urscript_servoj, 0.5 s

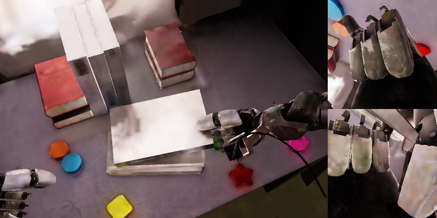R joints -42 -41 50 7 -19 69, 393 -162 116, 74 67 -5, -10 19 98, 29, tips 39 100 71, 42 46 76, 25 77 8, 41 75 -4, 54 73 -18. L joints 17 -52 72 7 60 -33, 423 220 107, 33 -84 -43, 24 52 -82, 53, tips 35 -110 79, 35 -31 82, 24 -73 13, 39 -71 1, 54 -71 -12. Camera 176 39 738, 43 -20 -88, -42 -91 0
servoj([-0.7280, -0.7170, 0.8762, 0.1277, -0.3330, 1.2115]) # right
rq_move(180) # right
set_thumb([0.039, 0.100, 0.071]) # right
set_index([0.042, 0.046, 0.076]) # right
set_middle([0.025, 0.077, 0.008]) # right
set_ring([0.041, 0.075, -0.004]) # right
set_little([0.054, 0.073, -0.018]) # right
servoj([0.2977, -0.9046, 1.2634, 0.1241, 1.0415, -0.5741]) # left
rq_move(114) # left
set_thumb([0.035, -0.110, 0.079]) # left
set_index([0.035, -0.031, 0.082]) # left
set_middle([0.024, -0.073, 0.013]) # left
set_ring([0.039, -0.071, 0.001]) # left
set_little([0.054, -0.071, -0.012]) # left

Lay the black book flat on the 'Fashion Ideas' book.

servoj([-0.6025, -0.7186, 0.8083, -0.2127, -0.5554, 1.4866]) # right
rq_move(138) # right
set_thumb([0.039, 0.101, 0.071]) # right
set_index([0.042, 0.044, 0.077]) # right
rq_move(99) # left
set_index([0.035, -0.032, 0.082]) # left
